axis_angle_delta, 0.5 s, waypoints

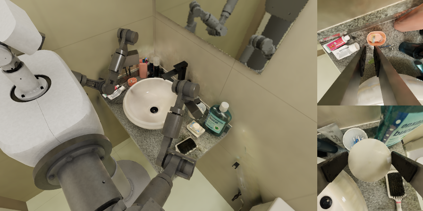R 583 -100 146, 47 -11 -88, -22 -97 0, 85. L 448 420 129, 2 6 -100, 95 -31 0, 14. Camera 71 -413 955, 37 47 -80, 79 -61 0

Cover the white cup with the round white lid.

right position: 2.0 1.6 -0.1; rotation: 0.00 -0.97 -0.25 0.9; gripper: 7.4
left position: -0.1 0.1 -0.2; rotation: 0.23 0.89 -0.38 0.2
